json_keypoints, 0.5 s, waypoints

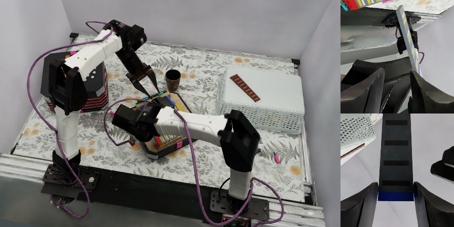R 233 -8 221, 83 -5 -56, 40 74 54, 40. L 273 46 225, -26 -57 -78, 63 -71 30, 29. Camera -328 -114 988, 56 9 -82, 17 -98 1
{"right": {"points": [133.8, -1.6, 287.4, 221.3, -29.8, 204.6, 245.6, 14.7, 237.0]}, "left": {"points": [304.1, 114.4, 319.1, 288.4, 28.9, 232.9, 257.3, 63.7, 217.9]}}

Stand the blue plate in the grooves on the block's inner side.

{"right": {"points": [133.9, -1.5, 284.6, 229.3, -15.3, 212.5, 237.5, -0.5, 223.2]}, "left": {"points": [306.0, 110.6, 320.5, 293.9, 26.2, 232.4, 258.4, 59.3, 219.9]}}
